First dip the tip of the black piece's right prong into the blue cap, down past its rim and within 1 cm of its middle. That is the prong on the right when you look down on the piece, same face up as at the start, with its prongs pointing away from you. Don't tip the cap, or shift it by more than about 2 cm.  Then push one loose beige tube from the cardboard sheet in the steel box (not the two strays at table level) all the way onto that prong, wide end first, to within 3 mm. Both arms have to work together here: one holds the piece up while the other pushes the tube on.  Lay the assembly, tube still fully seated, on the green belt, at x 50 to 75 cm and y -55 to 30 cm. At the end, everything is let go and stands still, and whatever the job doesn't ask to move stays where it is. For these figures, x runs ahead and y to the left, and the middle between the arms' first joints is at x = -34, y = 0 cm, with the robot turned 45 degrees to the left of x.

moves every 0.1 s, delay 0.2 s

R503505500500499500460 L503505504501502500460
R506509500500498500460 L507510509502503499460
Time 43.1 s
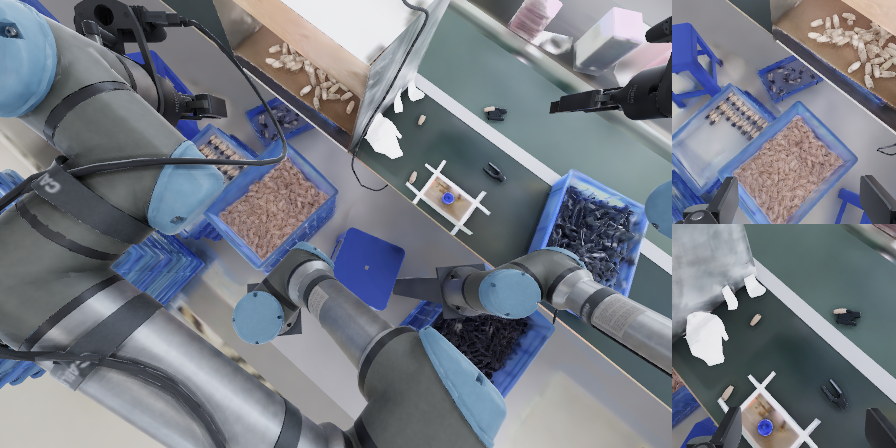C577 R620613340497588547600499509087 L437610327496587549600500508087

R514521501499494500460 L516523520505508498460
R519530502498491499470 L523533528507511497460
R528543502498488499484 L531545538509516496472
R532549502498487499495 L534549542509517495484
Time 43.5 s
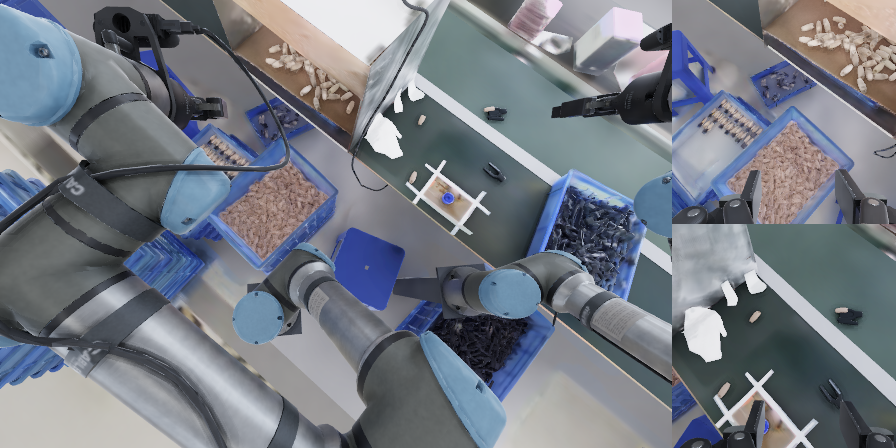C577 R623618341495589546599499513052 L440615331500585553600499502052

R536555502497485499500 L536552545510518495500
R535555503497485499500 L536552544510518495500
R536556503497485499500 L536552544511518495500
R536555502498485499500 L536552544510518495500
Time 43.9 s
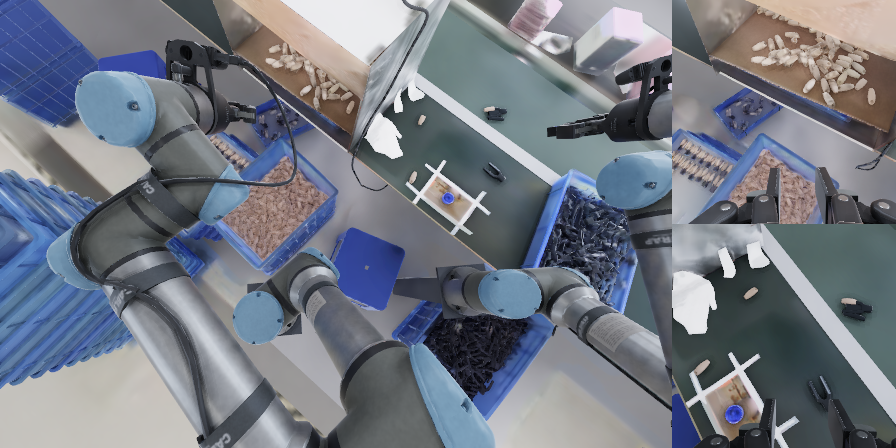C577 R635636342488590542595498531041 L452633347517577561598494480029

R535556502497485499500 L536552543510518495500
R534556502497485499500 L537552543510518495500
R532558502497485499500 L539551543510518494500
R530559502498485499500 L542549544510518495500
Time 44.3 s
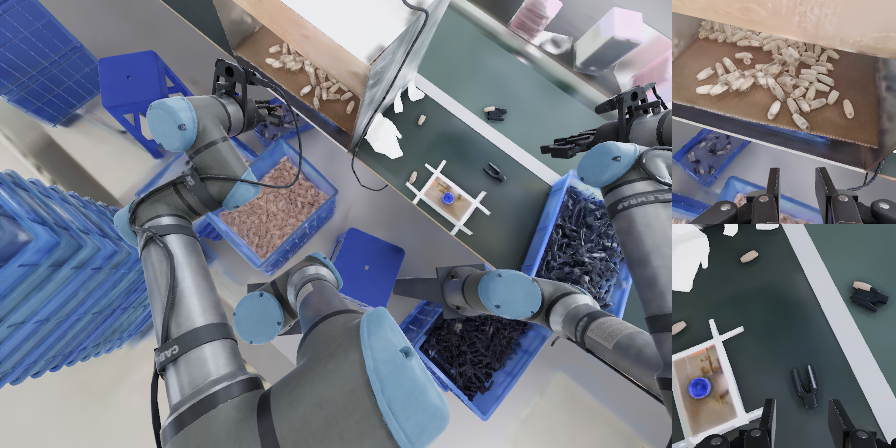C577 R649660343481592534586499551041 L467655366539566565589493454029

R524561501498486499500 L546544544510518495500
R519562501498487499500 L549539544510517495500
R511559500498489499500 L551532542509516495500
R505555500498491499500 L552528539509515496500
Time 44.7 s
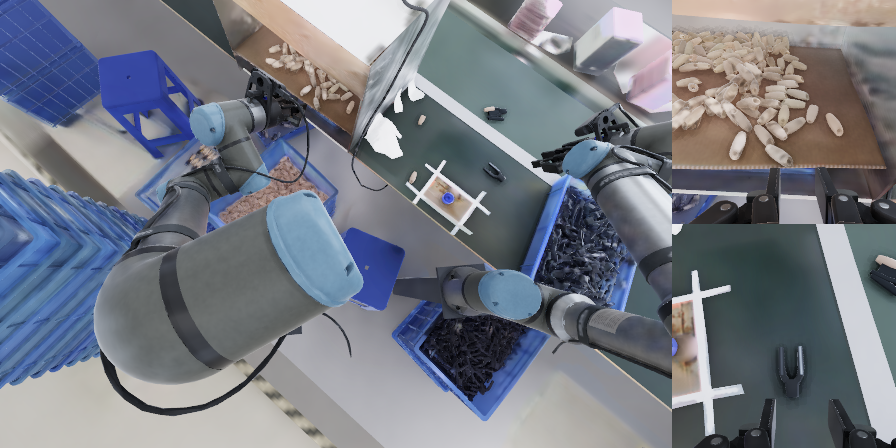C577 R658679343477593529577499564041 L481670380555556562577495437029

R501544500498493500500 L545520532507512497500
R501537500499494500500 L538517526506510497500
R500523500500496500500 L524510517503506498500
R500516499 L517507512502504499500
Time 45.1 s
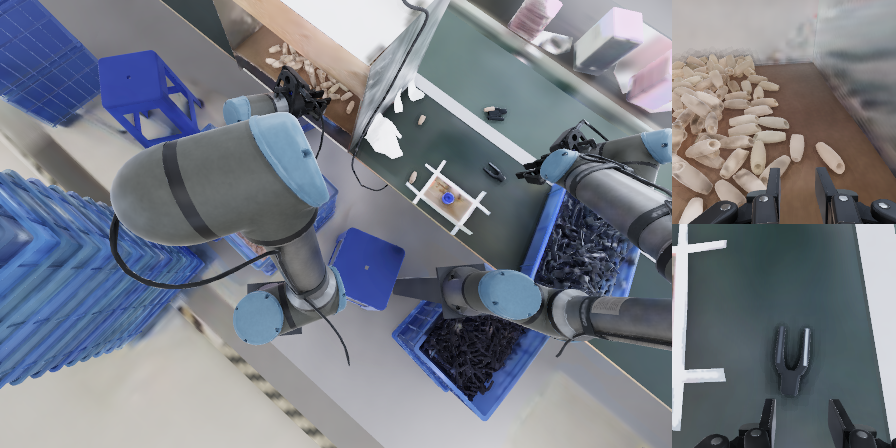C577 R660698343475594524569500572041 L498679394568546557565499424029

R500506500 L507502505
R500503500 L504502502
L500501500
hold
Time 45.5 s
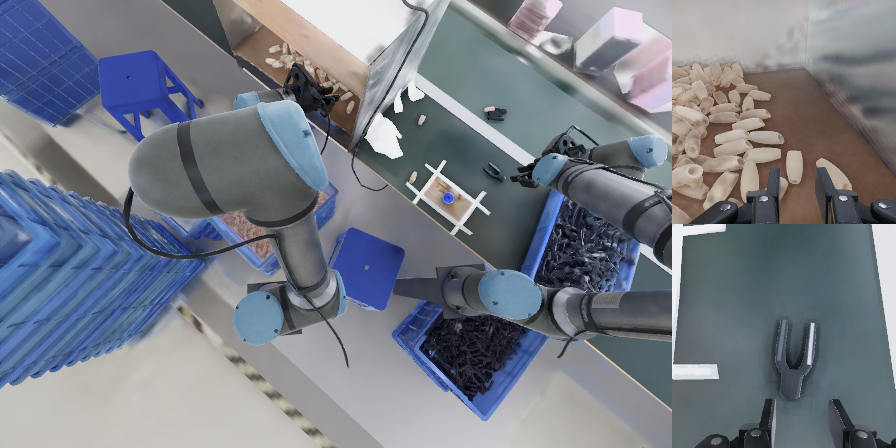C577 R660704343474594523567500574041 L503681398571544555561500421029

R499503500499501500500 L504504503
R497506500499503500500 L508507505
R494513500500508500500 L514512510
R492518500500511500500 L518515513
R492520502500509500500 L518515513
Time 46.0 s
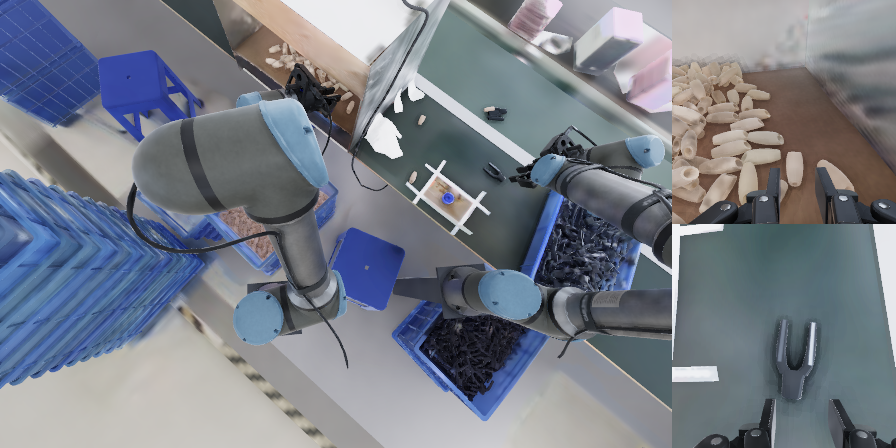C577 R659705343475594524570500571041 L506683400571544555561500421029

R493518503500505500500 L516513512
R495515503 L514511510
R497513503 L513511510
R498510503 L510509507
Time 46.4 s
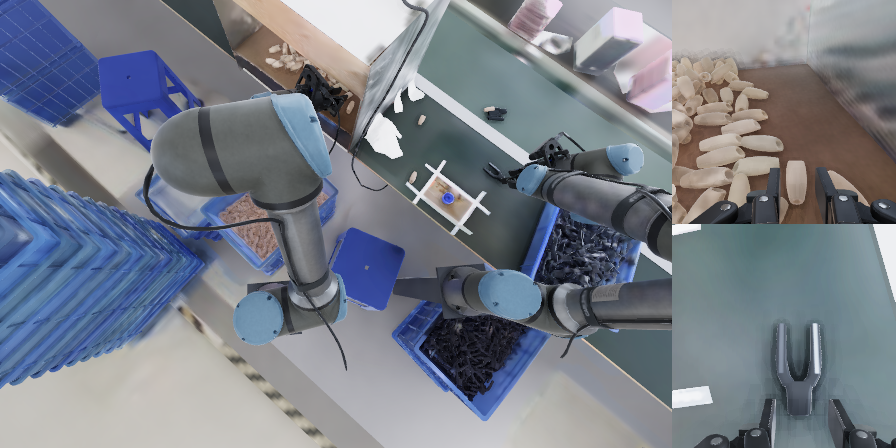C577 R656711344477594526576500565041 L511688404571544555561500421029

R498509503 L508507506
R499505501 L505503503
R500502501 L503501502
L500500500
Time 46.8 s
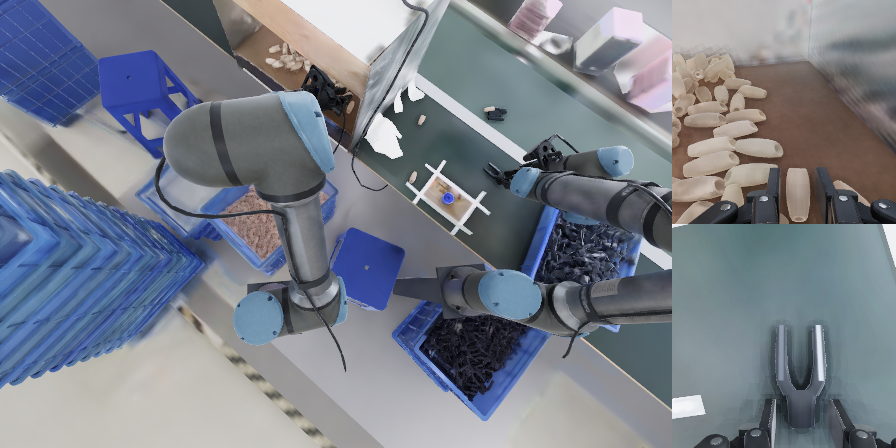C577 R655715345477594526576500565041 L515691407571544555561500421029

hold
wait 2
R500500500500500499460 L500501500500500500470
R500500500500500499460 L500501500500500500470
R499500500500500500460 L500501500500500500471
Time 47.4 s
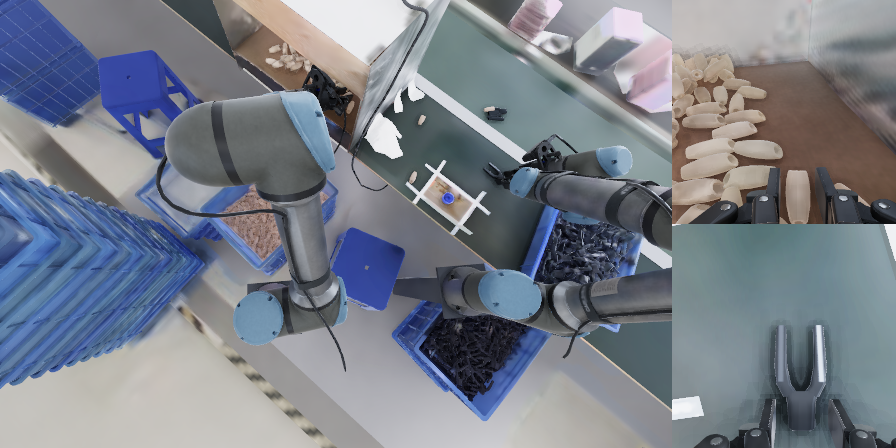C577 R655715345477594526576500565041 L515691407571544555561500421029

R500500500500500500474 L500500500500500500483
R500500500500500500478 L500500500500500500483
R500500500500500500478 L500500500500500500483
R500497500500500500478 L498495499502500497490
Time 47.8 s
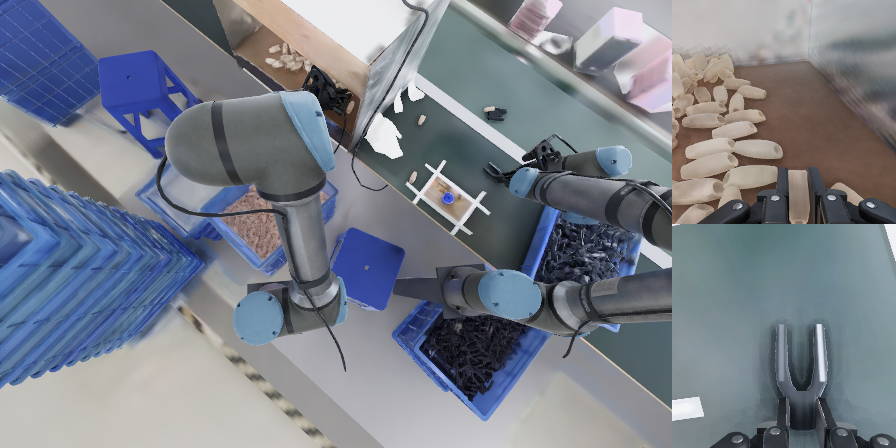C577 R656715345478594526576500565022 L515691407571544555561500421017

R500494500 L497489497504500495490
R500485500 L487484490504500494490
R500479500 L479483484504500495490
R498471499499499499490 L464487474502500498490
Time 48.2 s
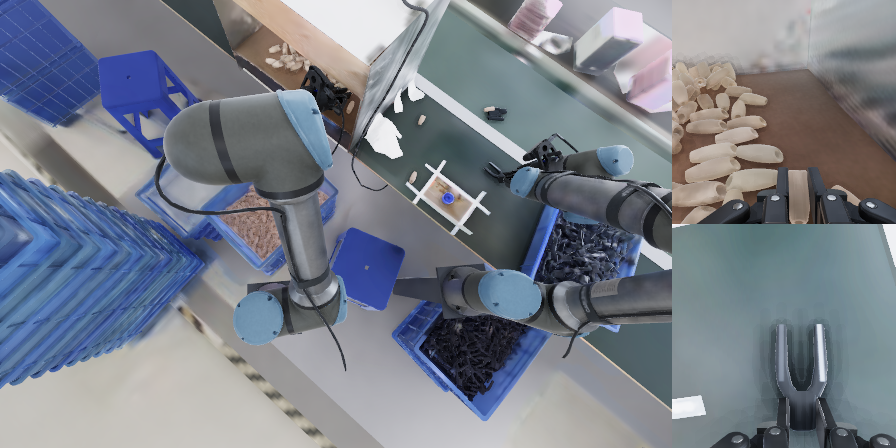C577 R655714345478594526576500565022 L514689406573540556561500421017

R496468497498498498490 L456491468500500502490
R486470491496495494490 L450495463497500504490
R477475485494492491490 L451494462497500504490
R469483480492490488490 L466495453497503504490
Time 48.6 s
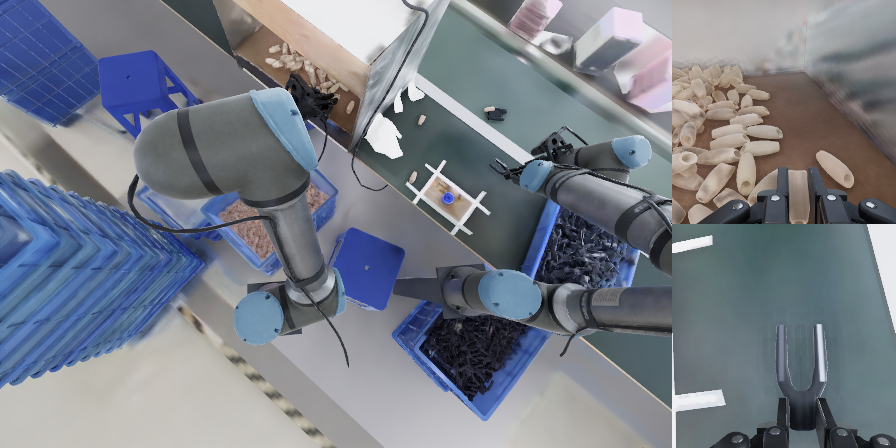C577 R654704344479595524575500566022 L501685396573538556561500421017

R468488478491489487490 L481495444498507505490
R467492477491488486490 L514497442498511505490
R467493477490488486490 L535498446499512505490
R466493477490488487490 L553500449498513504490
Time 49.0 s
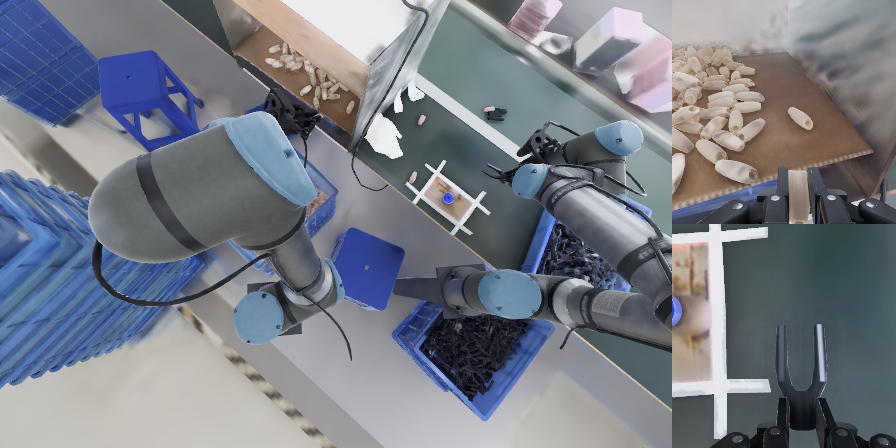C577 R643698336491599512565496576022 L491684378574544550556500417017

R467492477490489487490 L554500450498513504490
R467492477491488487490 L557500454499514503490
R467492478491488486490 L558501456499513503490
R468493479491489487490 L563501463500513501490
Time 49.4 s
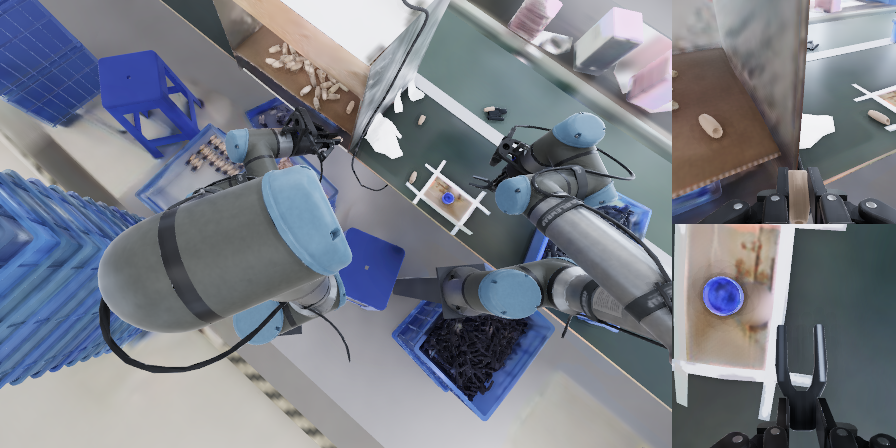C577 R630694327510599498551497586022 L511684357579550535540500408017

R470492480492490488490 L566502469500511500490
R474497483493491490490 L566502479501510498490
R477501485494492491490 L563503485500509497490
R487509492496495494490 L553502491500507497490
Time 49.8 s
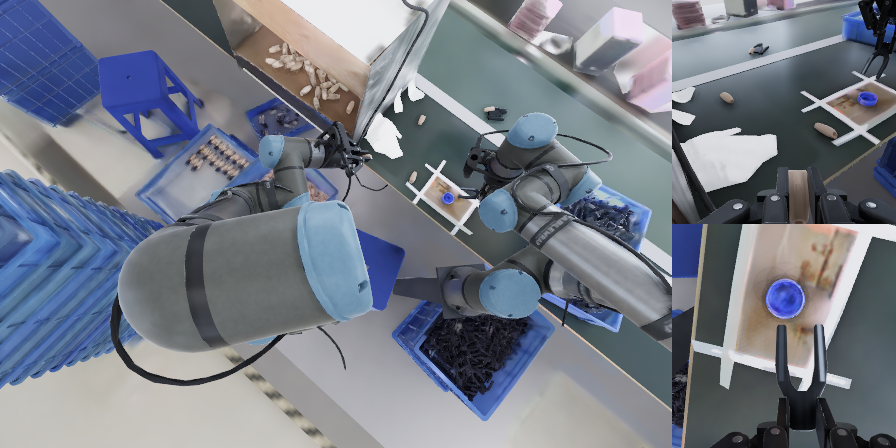C577 R620692320524597491539499592022 L532685346583550524527500404017

R494514496498498497490 L544502494500506497490
R500514500 L528501496501503498490
R500509500 L519500498
R500504500 L508499499
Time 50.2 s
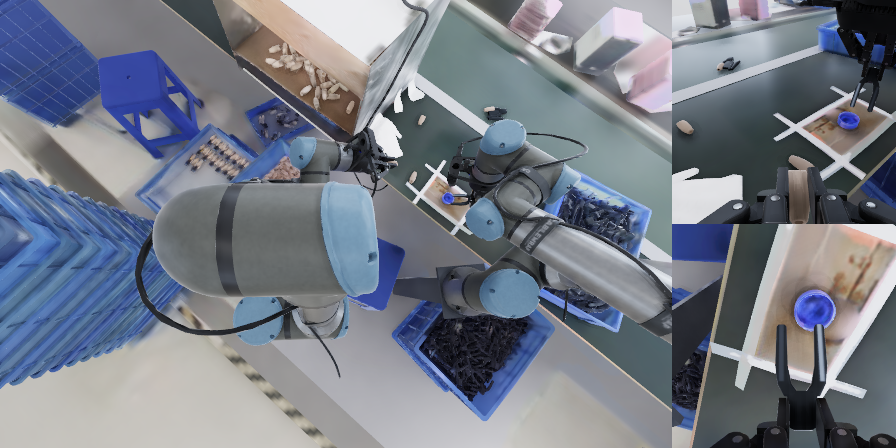C577 R615695317531594488534500594022 L551686343587547516519500402017

R501502499 L504500499
hold
hold
hold
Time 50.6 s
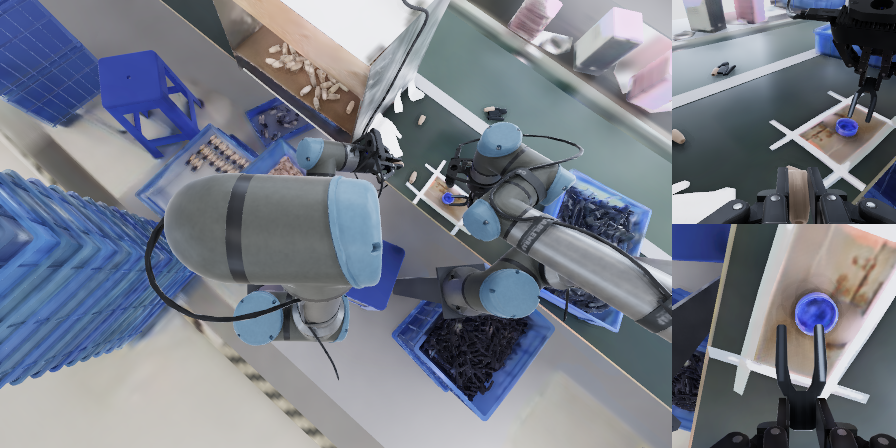C577 R615697316532594488534501594022 L554686343587547516518500402017

hold
R500503500
R500507500
R500511500
R500512500
R500511500
R499509500
R500505500
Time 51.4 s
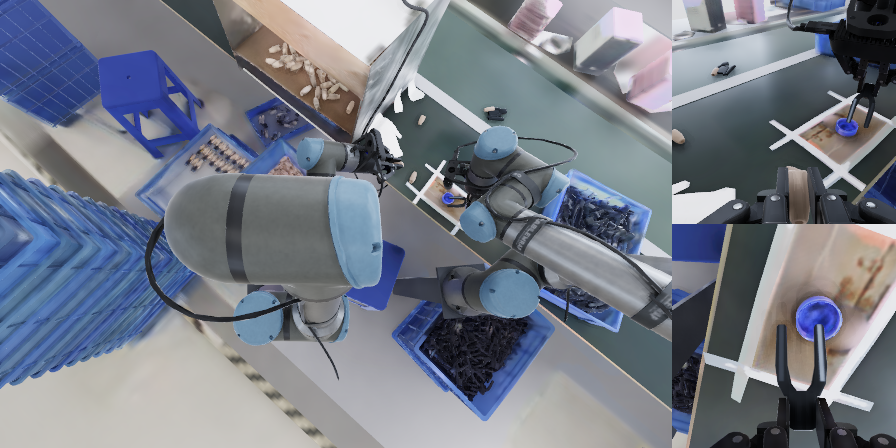C577 R615701316532594488534501594022 L554686343587547516518500402017

R500502500
hold
hold
R500494500 L501500501
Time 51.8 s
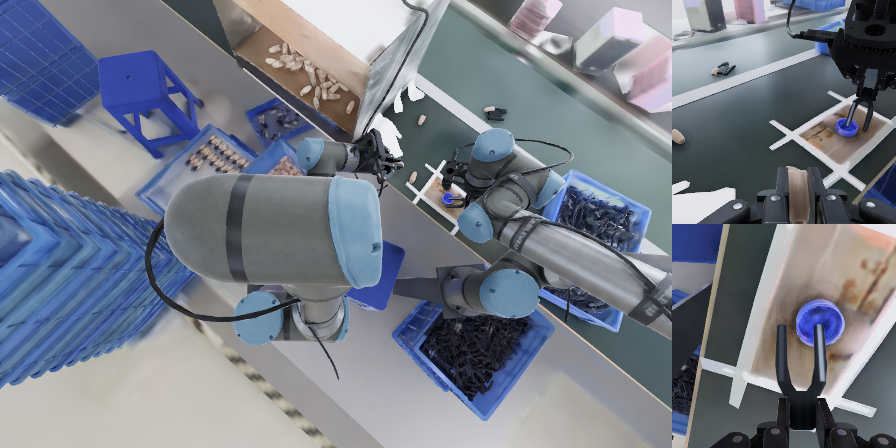C577 R615702316532594488534501594022 L554686343587547516518500402017

R500487500
R496476507501497505490 L504500501
R492471513502494510490 L505500501
R486477525503488518490 L509500502
R483486532503485523490 L510500503
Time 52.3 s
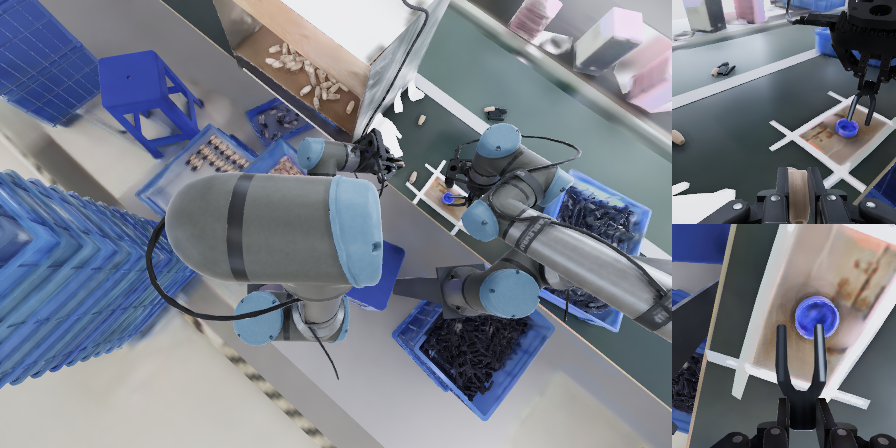C577 R614697318529595489532501595022 L555686343587547516518500402017

R480492537503483527490 L513500503500501500490
R480492536502483527490 L513500502
R480493536502483527490 L513500502
R481492537503483527490 L512500502
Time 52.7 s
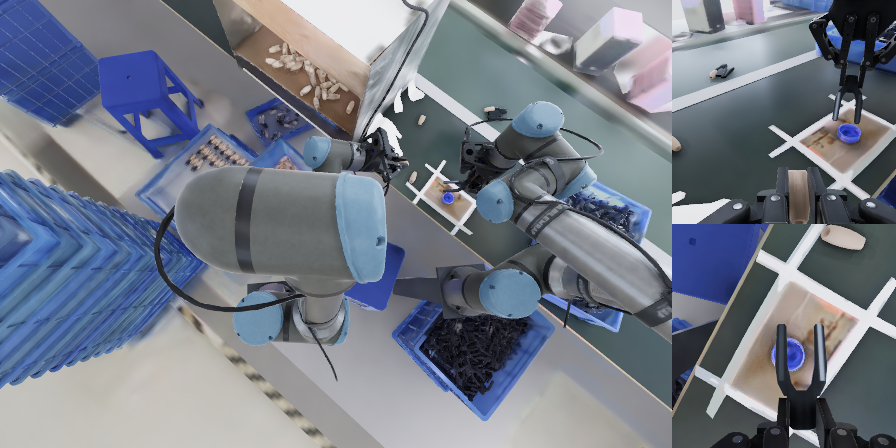C577 R607691331497600495510505599022 L560686344587547515517500401017

R480493534503485526490 L510500503
R480493531503486524490 L509500502
R475495519501490516490 L507500502
R470497510501494509490 L506500501
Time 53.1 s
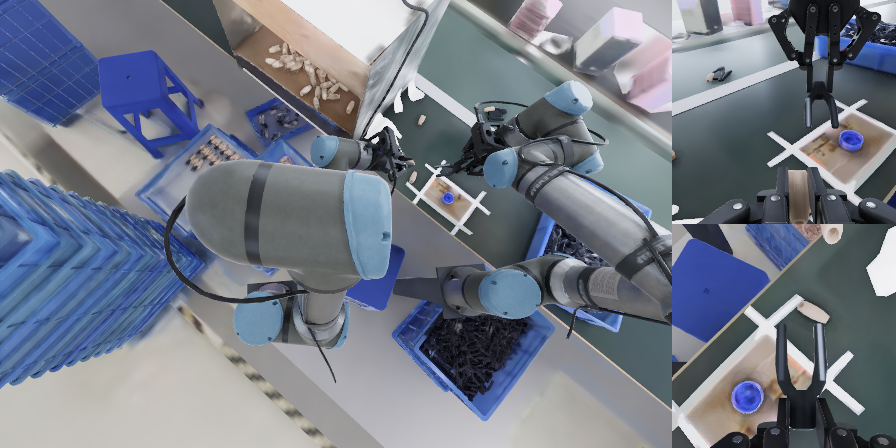C577 R600689342468595494490503599022 L563686344587547515517500401017

R473499501500498503490 L504500501
R481500499 L503500501
R492500498
R497500500
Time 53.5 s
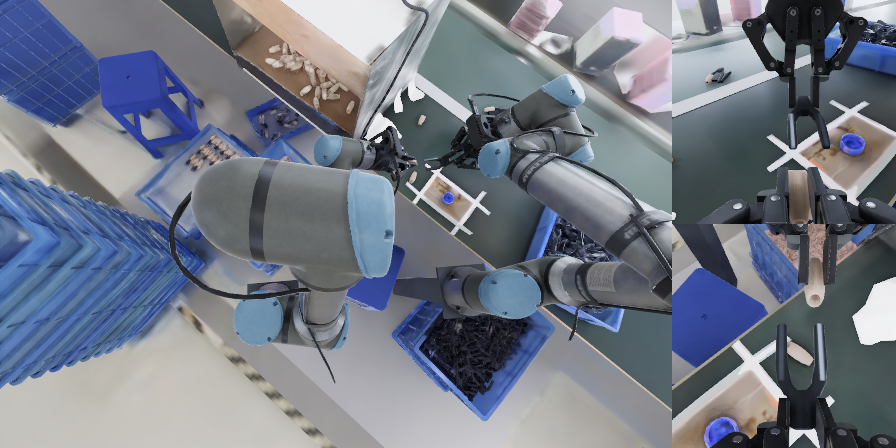C577 R590688345458590492483500599022 L565686344587547515517500401017

R500499501
hold
L504500501499499500490
L507499501499498499490
L509499502
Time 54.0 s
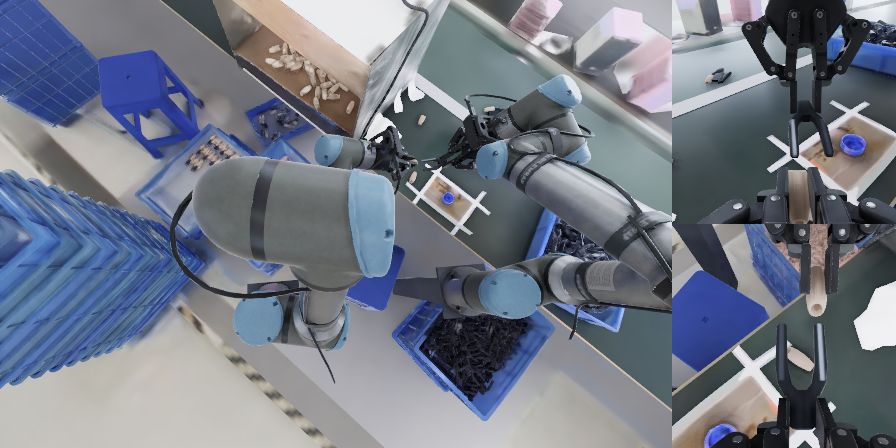C577 R589688345458590492483500599022 L565686345587547515517500402017

L508500502
L508500502
L509500501
L510500501
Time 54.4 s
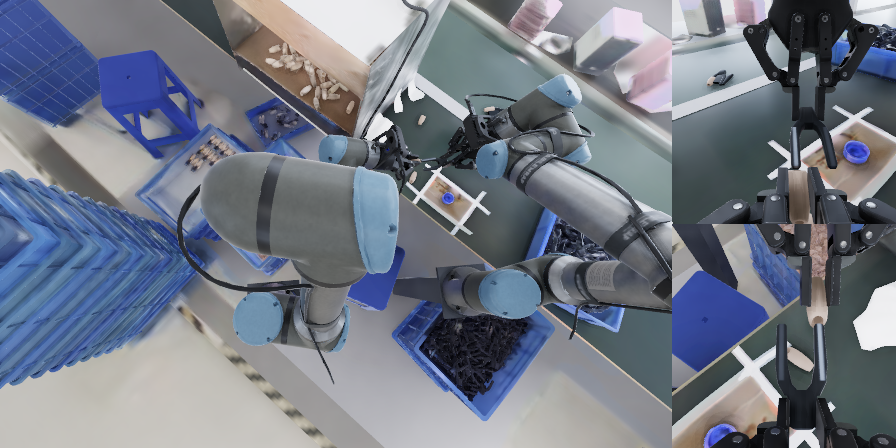C577 R589688345458590492483500599022 L568686345587546517519499402017

L510501501
L506500501
L507500501
L508500501
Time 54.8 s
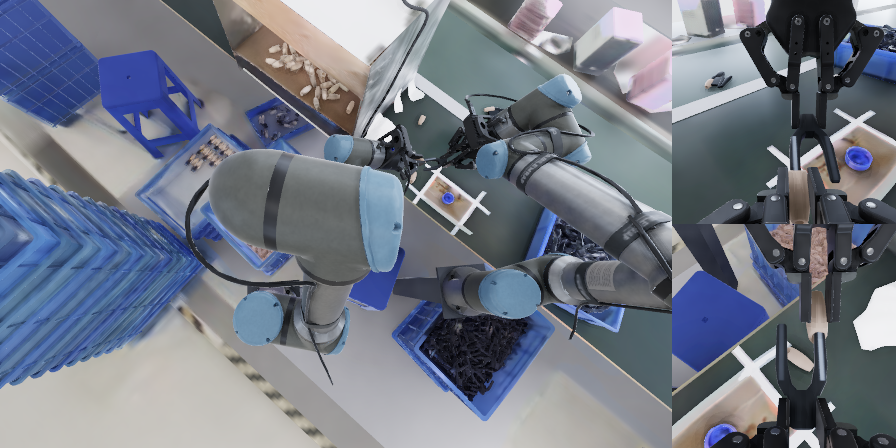C577 R589688345458590492483500599022 L572686346587546517519500402017

L507500501
L507500501
L508500501
L507500501
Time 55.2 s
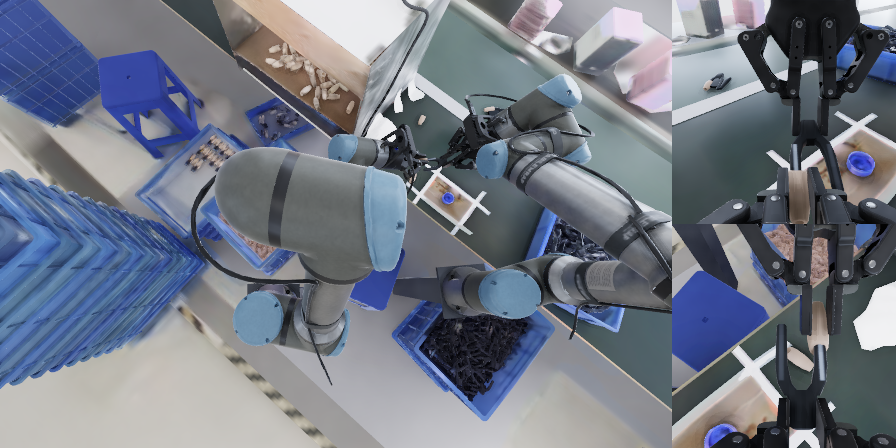C577 R589688345458590492483500599022 L574686346587546517519499402017

L506500501
L508500501
L509500501
L507500501
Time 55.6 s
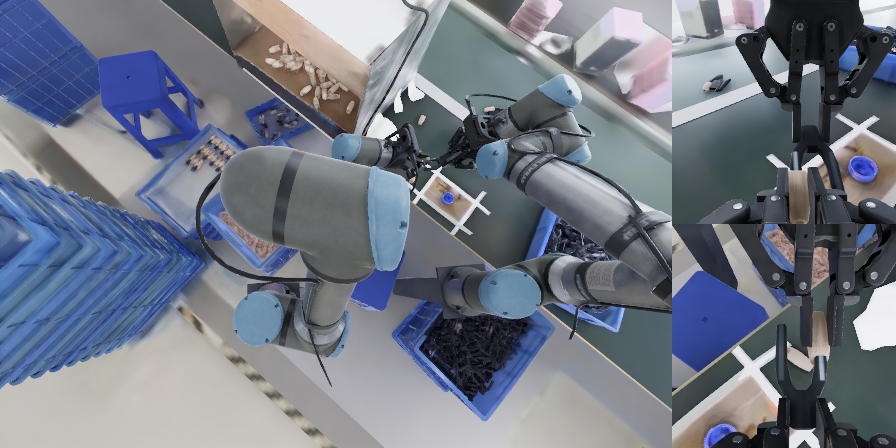C577 R589688345458590492483500599022 L576686347587546517519499402017

L503500500
L502500499
hold
hold
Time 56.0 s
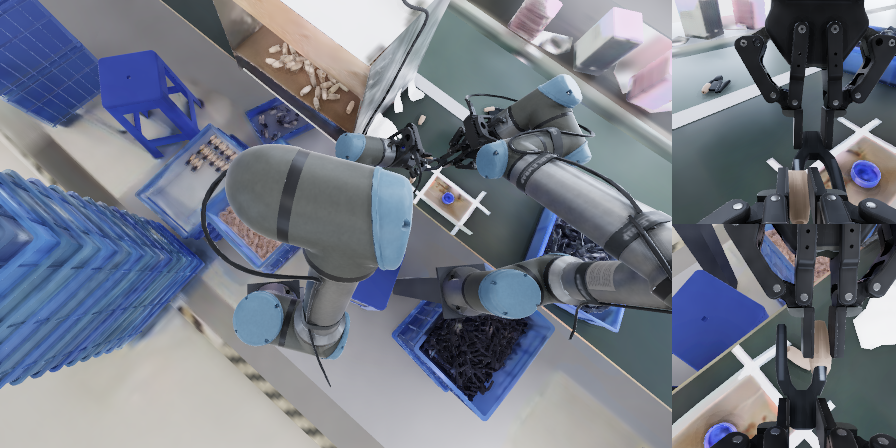C577 R590688345458590492483500599022 L578686347587546517519499402017

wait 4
L501500499500500500514
L501500499500500500512
L501500499500500500512
L500500499500500500505
L495497499
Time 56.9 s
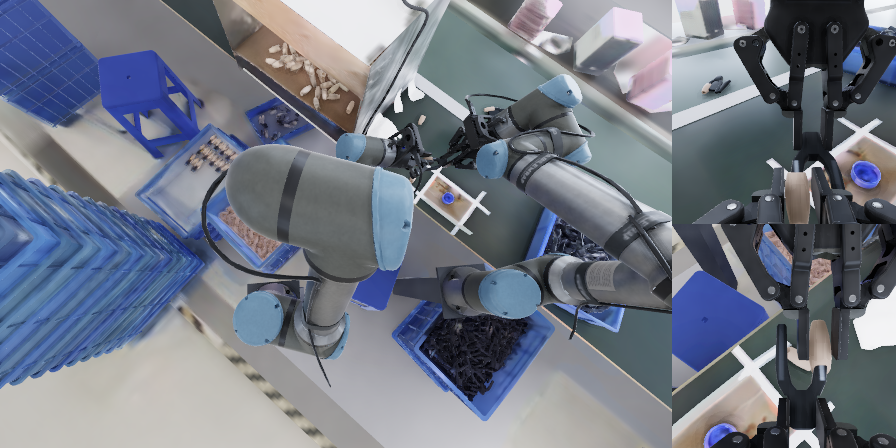C577 R589688345458590492483500599022 L579686347587546517519500402026

L491494498
R506500501 L480486497
R512500502 L472480496
R529501506 L469478496
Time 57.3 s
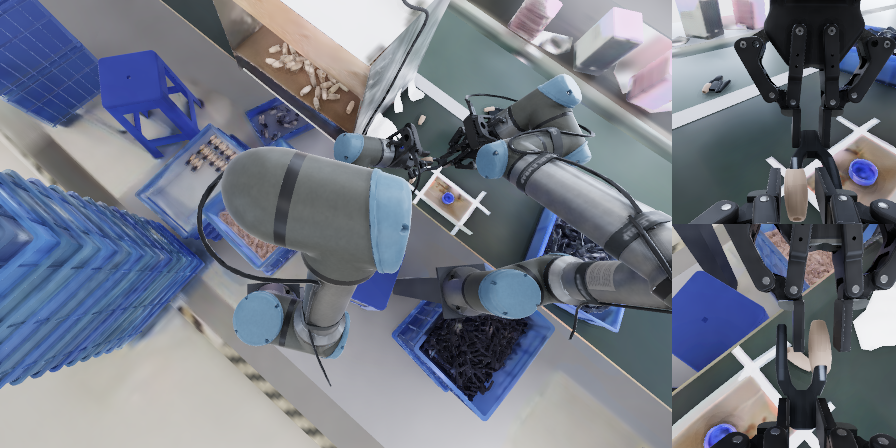C577 R589688345458590492483500599022 L576685347587546517519499402028

R541501509 L472480496
R556503520500502500490 L480486497500500500531
R562505528500504500490 L486490498500500500531
R567508536500505500490 L494495499500500500531
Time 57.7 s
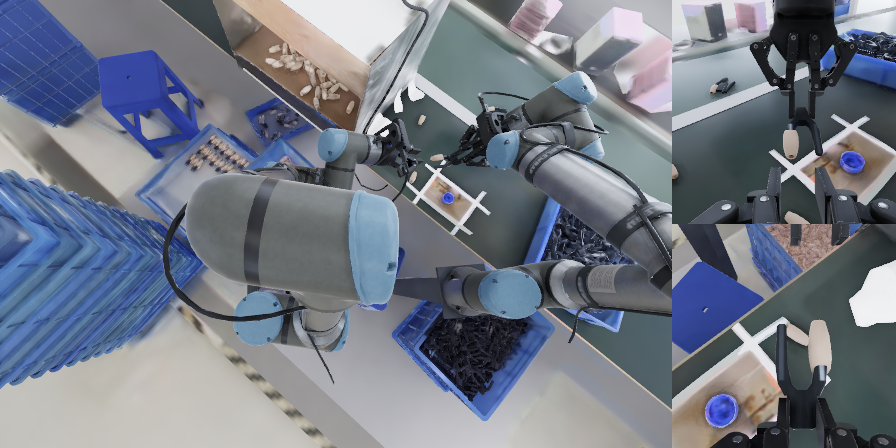C577 R600688348458590493483500599022 L566678345587546517519499402029

R567508536500505500490 L498498499500500500519
R567508537499505500490 L500499500500500500507
R567508536499506500490
R567509536499505500490
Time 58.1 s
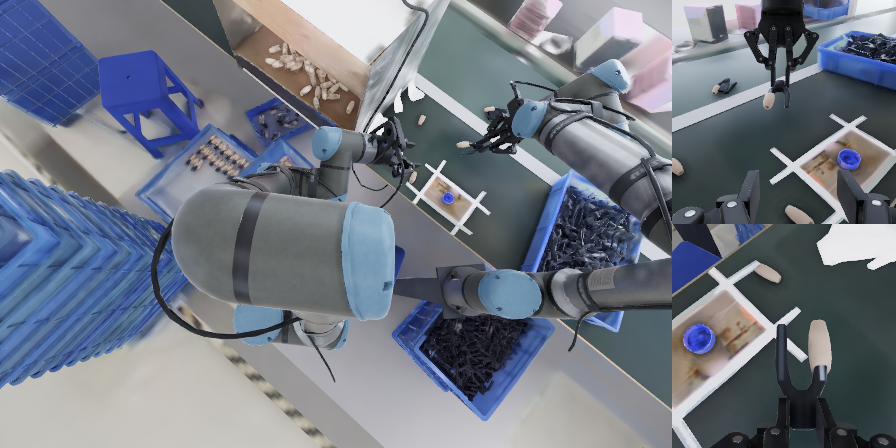C577 R627690363457590496490500599022 L564676345587546517519499402060

R567509536500505500490
R568509536500505500490
R568508536500506500490
R567509536499505500490
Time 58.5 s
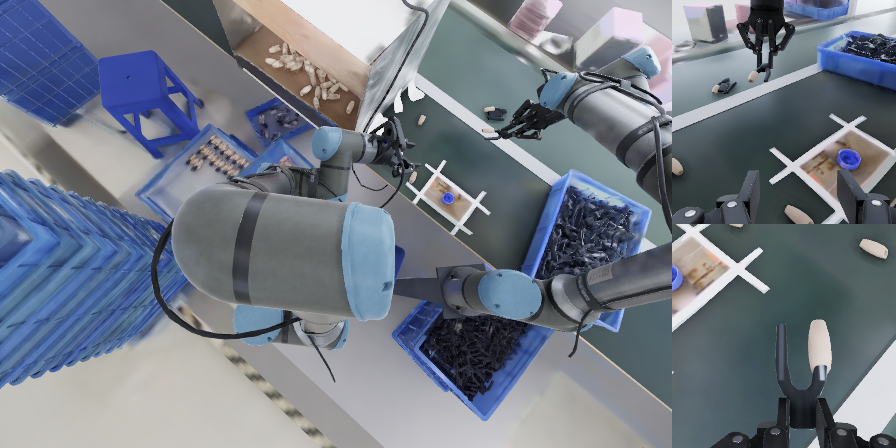C577 R648692376457590498495500600022 L564676344587546517519499402060

R567509536499505500490
R567509536499505501490
R567509535500505501490
R562514534500505501490
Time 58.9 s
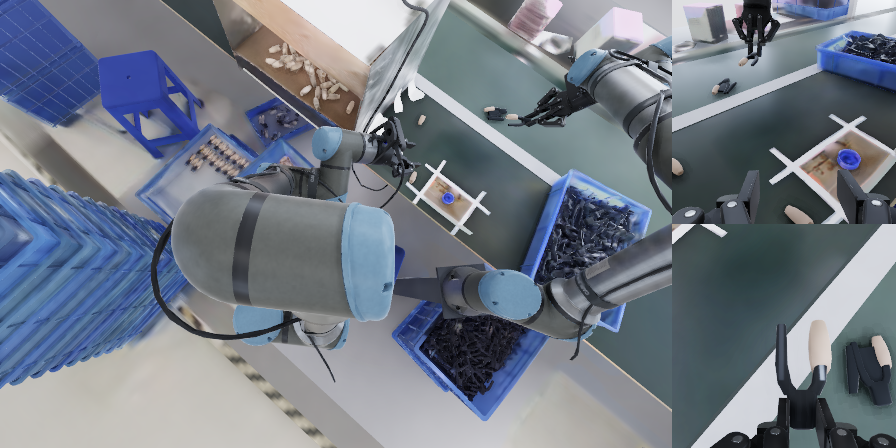C577 R673695390457590501502500600022 L564676344587546517519499402060

R558520531500505500490
R539533520499503500490
R523542510
R507540502
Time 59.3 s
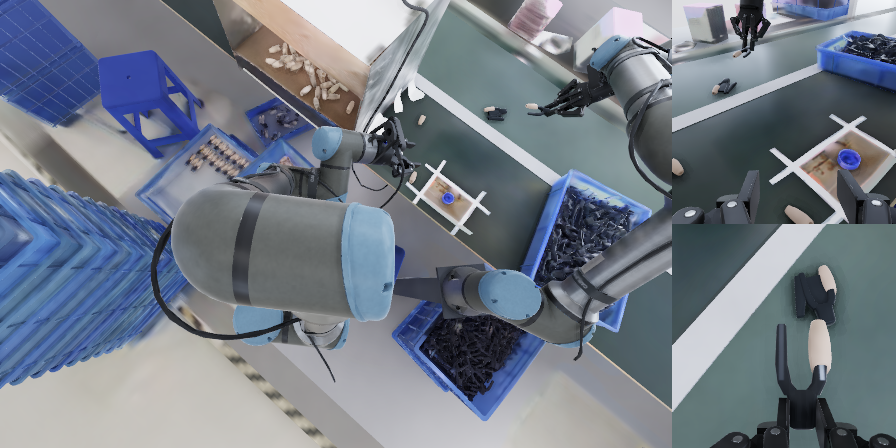C577 R695700403456590504508499600022 L564676345587546517519499402060

R504532501
R501521499
R500516498
R500507498
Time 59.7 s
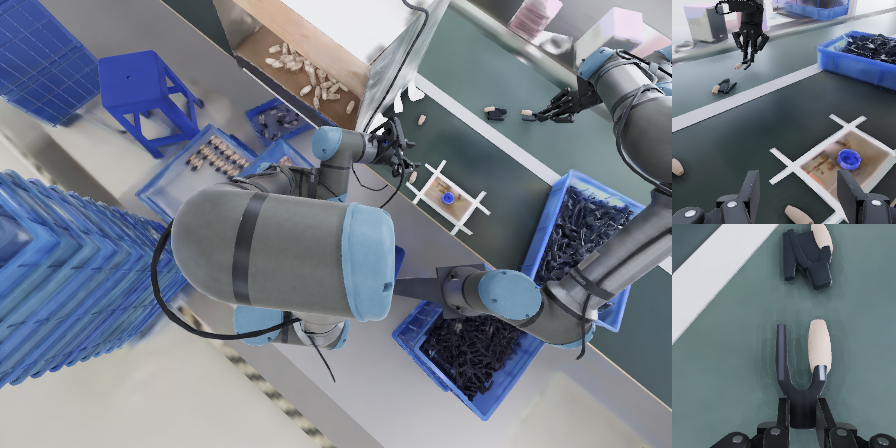C577 R698713405456590504509500600022 L564676345587546517519499402060

R500504498
R501502499
R501502499
R501502498
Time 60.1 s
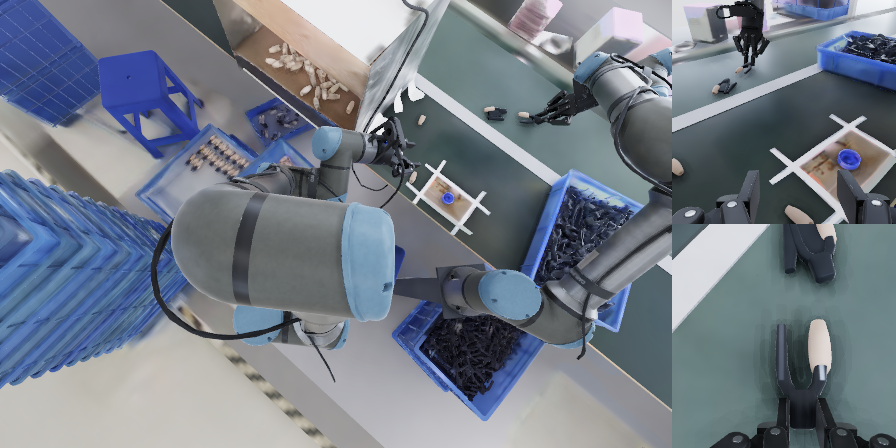C577 R698715405456590504509500600022 L564676345587546517519499402060

R501501498
R500501499
hold
hold
R500500500500501500538
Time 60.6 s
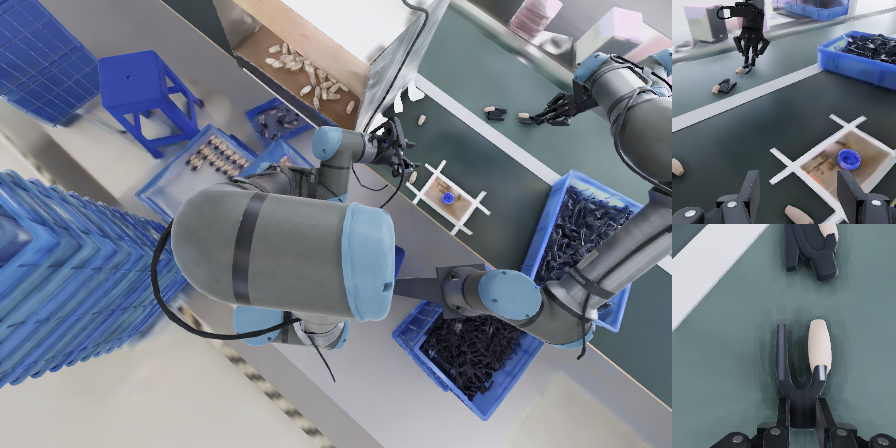C577 R699715405456590504509500600022 L564676345587546517519499402060

R500501500500501500538
R500501500500500500538
R500499500500500500529
R501493500500500500518
